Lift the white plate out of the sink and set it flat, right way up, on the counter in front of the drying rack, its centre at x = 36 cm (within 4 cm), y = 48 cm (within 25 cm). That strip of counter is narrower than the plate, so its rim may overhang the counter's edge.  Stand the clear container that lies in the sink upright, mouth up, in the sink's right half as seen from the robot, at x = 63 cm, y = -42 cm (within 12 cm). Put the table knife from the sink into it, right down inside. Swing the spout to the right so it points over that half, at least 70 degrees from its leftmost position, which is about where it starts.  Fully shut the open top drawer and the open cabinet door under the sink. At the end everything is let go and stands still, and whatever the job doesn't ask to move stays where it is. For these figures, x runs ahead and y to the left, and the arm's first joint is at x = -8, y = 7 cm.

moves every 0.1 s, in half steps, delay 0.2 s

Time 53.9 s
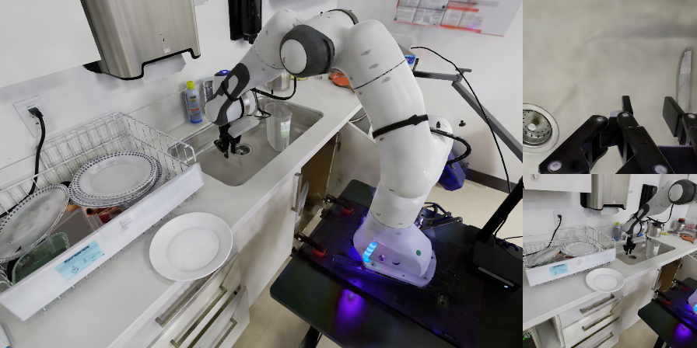C540 R467676489498600501434500425036e534544416

R465548477502492499500
R468546482502492499500
R468544482502490499500
R468540487502490499500
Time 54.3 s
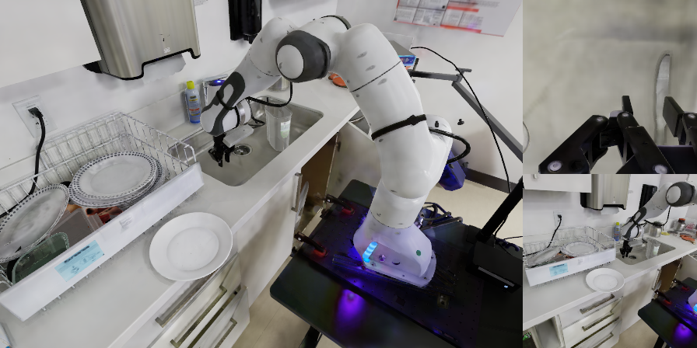C540 R461682481497600500438498422036e532547415

R475532499504494499500
R478530504504494499500
R481528509505496497500
R483526510503496497500
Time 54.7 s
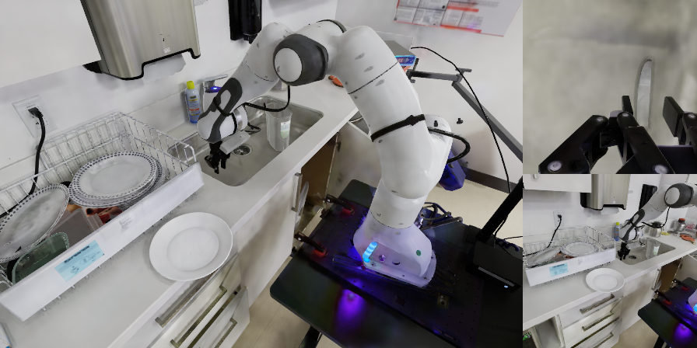C540 R457686476496600498441496419036e530548415

R481526509503496497500
R481526509502496499500
R481526509504496499500
R483526510504496499500
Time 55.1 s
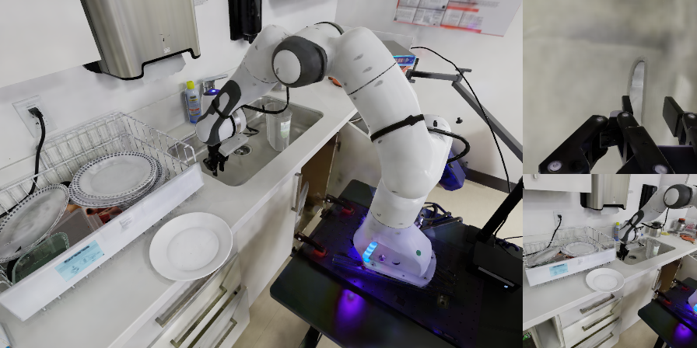C540 R456688473496600497443495418036e529549415

R483524514
R489522518
R490518520
R491516522
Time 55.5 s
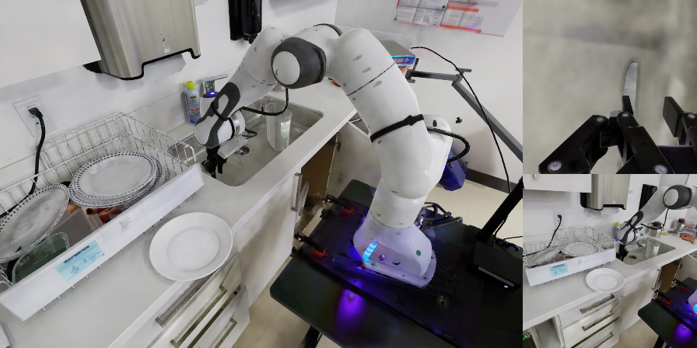C540 R455689472495600497444495417036e529550415

R491516522
R491516522
R494516521
R497512518
